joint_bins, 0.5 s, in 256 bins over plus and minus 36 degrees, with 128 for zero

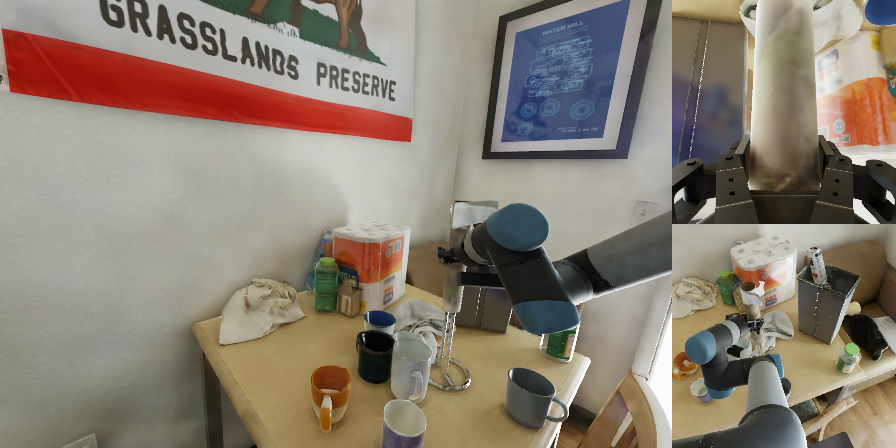R joints -189 -87 131 -189 -120 -161, 529 -74 318, 62 -60 -50, 70 72 0, 43. Camera 196 585 540, 76 -61 -20, -62 -78 4

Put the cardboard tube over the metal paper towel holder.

128 141 134 109 128 128 76
